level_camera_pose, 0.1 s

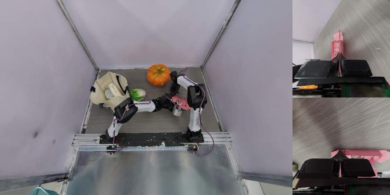R 224 930 557, 6 99 13, 93 -1 -38, 0. L 235 869 414, 89 46 3, -31 64 -70, 1. Camera 951, -2 87 50, 100 3 0
R556732389506599513593499462000 L559717353589546503469564430001

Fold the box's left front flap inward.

R556732387507599514593499462000 L559717353589546503469564430000
